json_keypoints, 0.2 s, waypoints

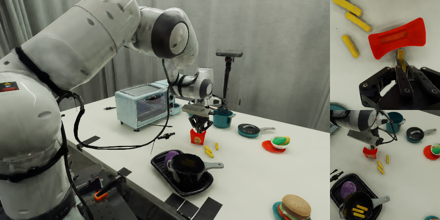R 692 178 22, -1 0 -100, -28 96 0, 10. Camera 26 -385 496, 57 73 -37, 79 -61 0
{"arm": {"points": [692.9, 178.6, 142.2, 695.9, 163.6, 22.2, 687.5, 192.5, 22.2]}}

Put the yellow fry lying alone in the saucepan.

{"arm": {"points": [688.6, 178.2, 213.2, 688.5, 168.0, 93.2, 682.9, 187.2, 93.2]}}
